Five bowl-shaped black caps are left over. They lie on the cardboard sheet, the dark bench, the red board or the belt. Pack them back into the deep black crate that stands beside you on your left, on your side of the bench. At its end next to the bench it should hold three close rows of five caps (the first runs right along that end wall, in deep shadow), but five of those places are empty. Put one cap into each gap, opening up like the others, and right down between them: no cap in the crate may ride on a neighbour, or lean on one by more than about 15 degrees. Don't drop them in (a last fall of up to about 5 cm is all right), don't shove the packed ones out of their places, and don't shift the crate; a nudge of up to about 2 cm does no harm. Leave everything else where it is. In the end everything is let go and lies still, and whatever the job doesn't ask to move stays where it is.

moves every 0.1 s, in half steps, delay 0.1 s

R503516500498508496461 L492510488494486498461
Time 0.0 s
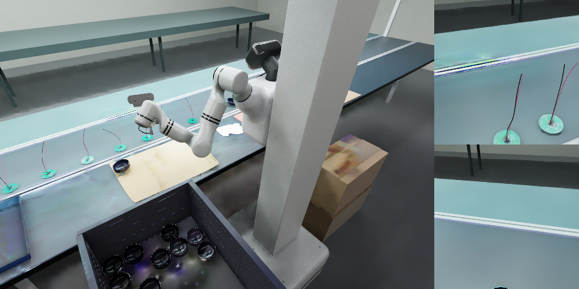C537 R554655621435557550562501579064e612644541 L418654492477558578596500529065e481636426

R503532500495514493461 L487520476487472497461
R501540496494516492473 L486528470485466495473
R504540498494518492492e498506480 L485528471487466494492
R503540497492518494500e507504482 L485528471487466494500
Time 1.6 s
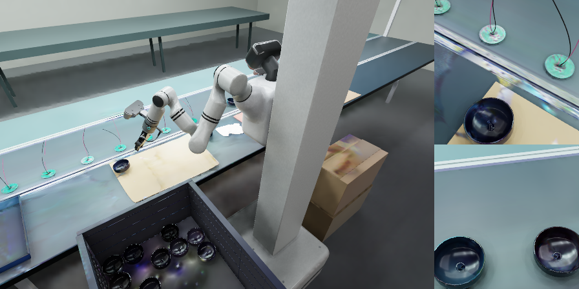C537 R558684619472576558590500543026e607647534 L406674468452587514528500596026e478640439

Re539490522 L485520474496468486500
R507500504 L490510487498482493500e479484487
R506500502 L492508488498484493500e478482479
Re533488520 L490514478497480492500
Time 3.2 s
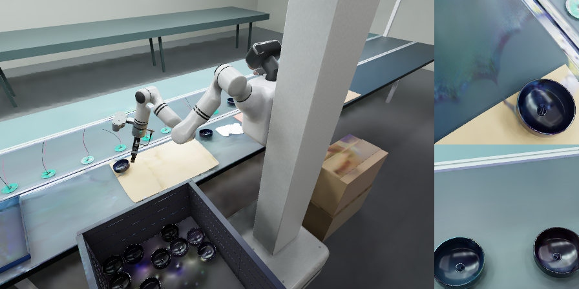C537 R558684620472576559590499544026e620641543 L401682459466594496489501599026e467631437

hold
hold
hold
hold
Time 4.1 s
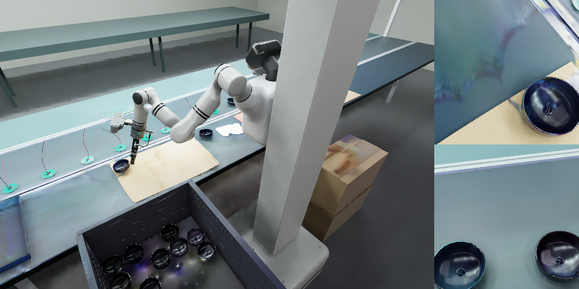C537 R555685625471575560590500543026e619640545 L398683456470595495489502599026e464629437

R476502553507500504500 L458496488502500494500
R472506560507500504500 L455504485503500490500
R476504550506500502500e488488529 L459500489504500493500
R478510544506500502500e489490525 L465504491501500496500
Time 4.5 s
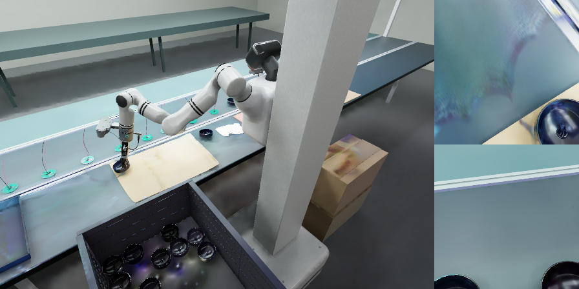C537 R549686636469571564590501543026e615639550 L390685453477597496489501599026e456621439

R481518544507498501500 L470514492502500494500
R483520538506500502500 L471514494501500496500
R485514527 L477506499501500498500
R491518511 L487510502
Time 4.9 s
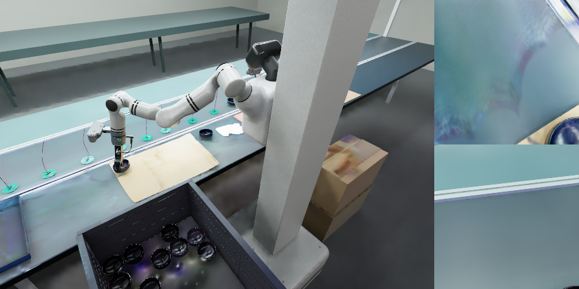C537 R547689643468568566590500544026e612638553 L386688451480598496489501599026e453617441

R497520503 L493518502
R501524498 L497520503
R503520497 L502518504
R503518497e507496504 L500514503
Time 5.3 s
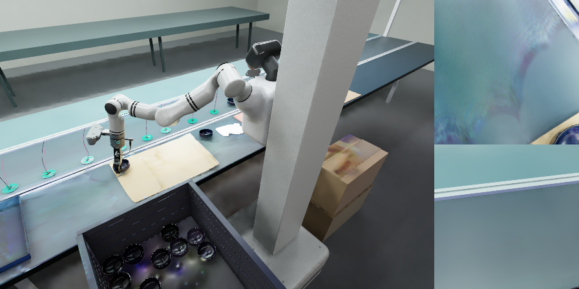C537 R546693643468568566590500544026e611638553 L385691451480598497489501599026e453617442

R501516498e507496504 L500514503
R506512502 L500512500
R503510503 L500512503
R501512498 L499512502
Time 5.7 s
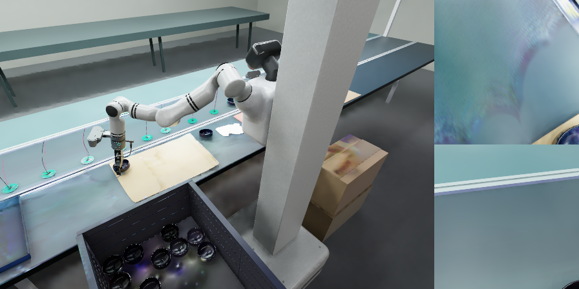C537 R546695643468568566590500544026e612638553 L385693451480598497489501599026e453617443

R501510498 L500508503
R500506497
hold
hold
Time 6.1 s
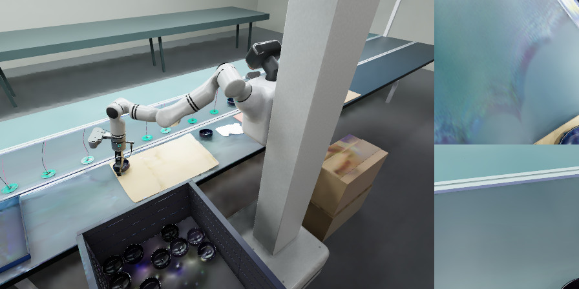C537 R546696643468568566590500544026e611638553 L385694451480598497489501599026e453617443

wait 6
R502500501501500498474 L500498500500500500474
R500500500501500498474 L500498500500500500474
R500500500500500500485 L500500500500500500486
hold
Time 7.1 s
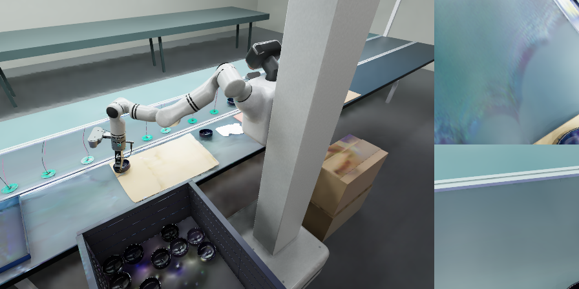C537 R546696643468568566590500544004e611638553 L385694451480598497489501599003e453617443

hold
hold
R500472500 L501472498
R500444500 L501444498
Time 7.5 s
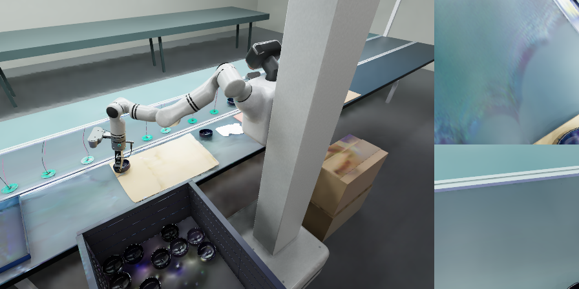C537 R546695642468569566590500544004e612638554 L386693452481598497490501599003e453617442

R500428506 L497430497
R503430505 L498430496
R502456504 L498458499
R502484504 L497484500
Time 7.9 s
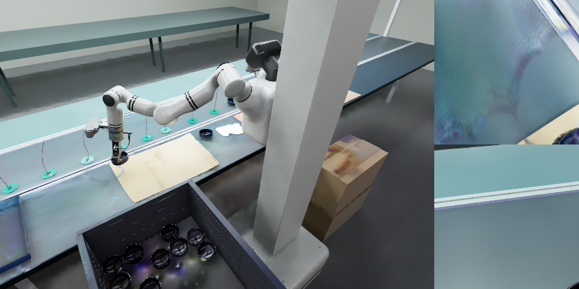C537 R546682643468568566590500544004e613636556 L385680451480598496490501599003e451614441

hold
hold
hold
R484488479498488499496 L513494482
R468476454497478497496 L523490464
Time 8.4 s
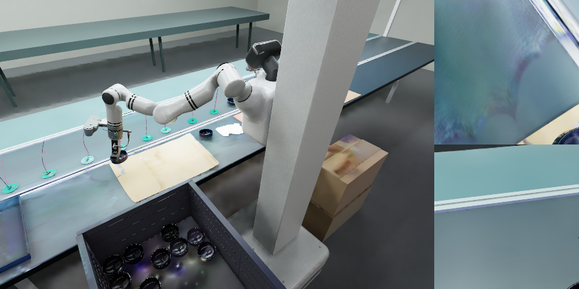C537 R544681640465569564587499549004e615635557 L386679449479598497490501599003e453614439

R466476447496478499496 L529496454
R470480446496478499496 L529496457500500500498
R469482444497476497496 L530494455
R469484447497478497496 L530496455499500502498
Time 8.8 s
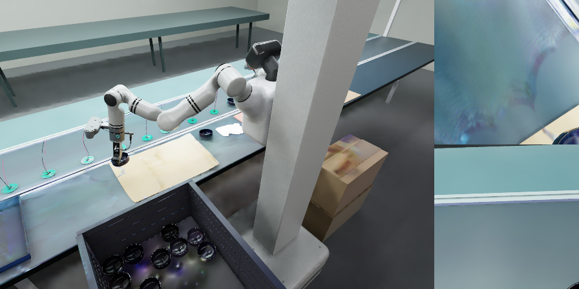C537 R537676630456570556579500561004e617633559 L391677442479598497490501599003e456617432

R467486446497478497496 L529496457
R464486440497476497496 L530496455
R464488443497478497496 L529494457
R464492443500480497496 L529494457499500502498
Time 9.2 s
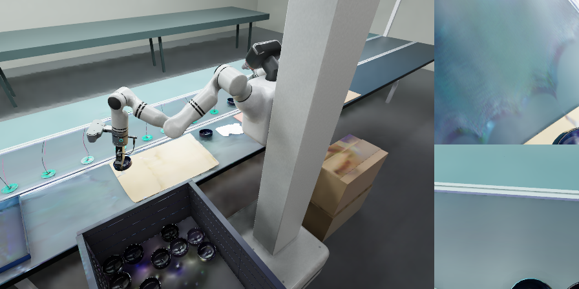C537 R531674618449572547568500573004e618631560 L396676433478597497490501599003e461619425

R463494439500478497496 L530494455
R464496440498478499496 L530496455
R466498442498478499496 L529496457500500500498
R465500439498478499496 L529494457
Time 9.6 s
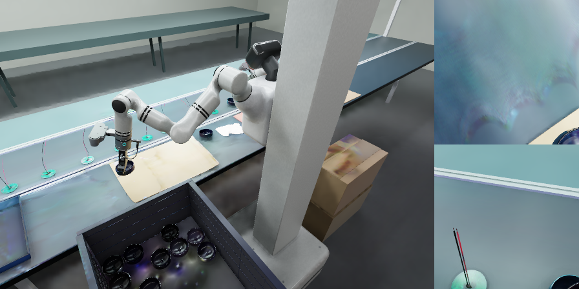C537 R523673606444573538556499583004e616631561 L402674425476597497491501600003e466620419

R464498440498478499496e484508497 L529494457502500501498
R465500439498478499496e481510494 L528494458
R464502435499480502496 L532496456499500502498
R467502437500480500496 L531496458
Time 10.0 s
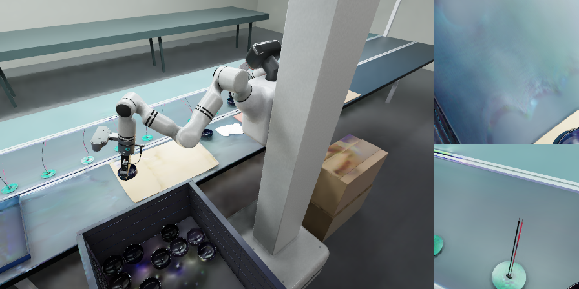C537 R516673594439574529542499591004e614632561 L407672417475597497491501600003e472620414

R467502437498480499496 L529496457
R466502435498478499496 L530496455
R466504435500480500496 L528496458500498503498e537492469
R467504437500480500496 L528496458e539492470
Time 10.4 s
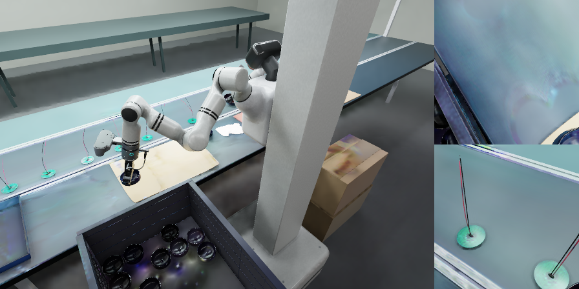C537 R510674581436575520529499596004e610633561 L413671408474596497491501600003e478620409

R466504435500478500496 L530496452
R469504437497480500496 L528496455
R468504436497480500496 L528498458499500502498
R466504435500480500496 L529500457
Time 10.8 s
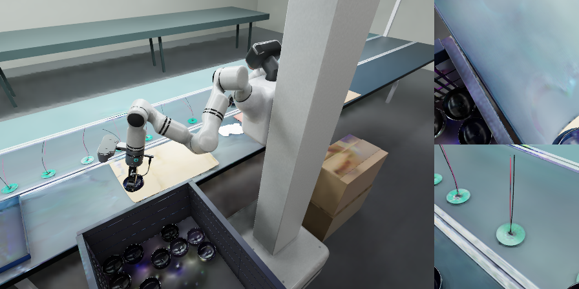C537 R504675569435575510514500599004e606633561 L418670400473596497491501600003e485619404

R468502436500480500496 L528500458
R469502437500480500496 L526502457500498503498
R468504433500480500496e465508491 L528504455
R469504434500480500496e465506491 L529506457
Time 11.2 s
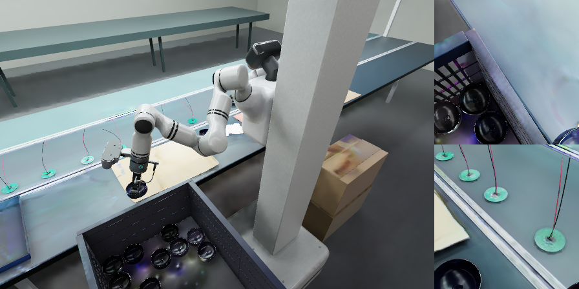C537 R498675556434575501500499600004e600634561 L424671391472596496492501600003e492618401

R469502434498480499496 L528506458500500503498
R468502433498480499496 L529510457
R469502434500480500496 L529512457
R469502434500480500496 L524516460
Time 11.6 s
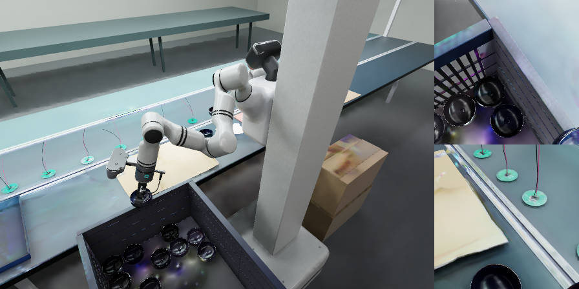C537 R492676543435576491486499599004e592634560 L429672383471596496492501600003e498618400

R468502433499478502496 L524522460500498503498
R471502433499480502496e461484509 L524524463
R472502434498480499496e457478511 L522532468
R468500436501478498496 L515540473500498503498
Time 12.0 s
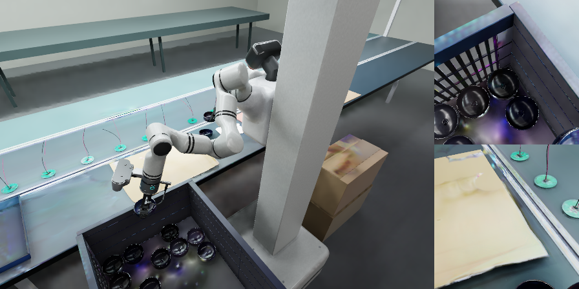C537 R486677530437576482472500596004e584632560 L433677375469595496492501600003e502619400

R469500437500480500496 L515542476
R472502431499480502496 L513546482
R470504430500480500496e451472503 L507550485500498503498
R472502431500480500496e448464506 L505550491
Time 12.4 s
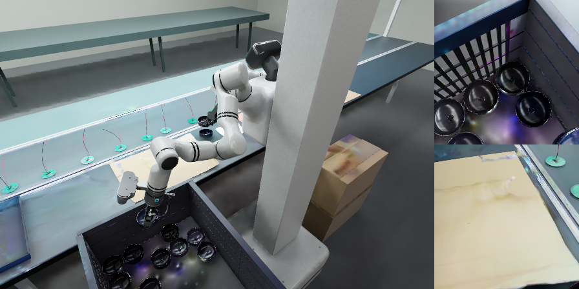C537 R480678517441576473458500591004e575629559 L435686371467594496491501600003e504622402

R469498437502480501496 L505550494
R471504436500480500496 L500552497
R473502430498480499496 L501550498
R472502434498480499496e446462486 L500550500
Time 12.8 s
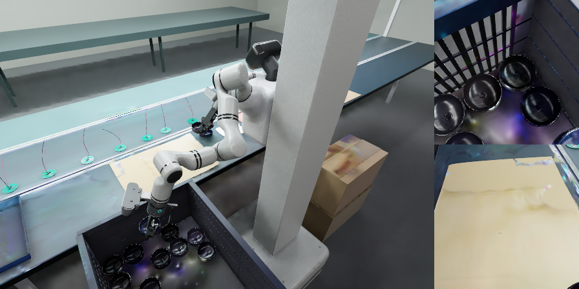C537 R474678505445576465446500584004e565623557 L435696370467594496491501600003e504625404

R472502431500478500496e445456485 L498552499500498500498
R473502443502482501496 L499548502
R484502460500490500496 L500530503
R490504465498492499496 L499524502
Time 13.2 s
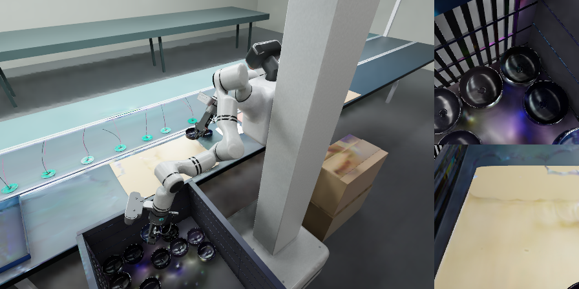C537 R469679493450576459436499577004e556617553 L435704370467594496490501599003e503627406

R488504468500490500496e471470488 L499526502499500502498
R487504466498490499496e471466491 L500526503
R487500478500492500496 L502522501
R491502482 L500516500
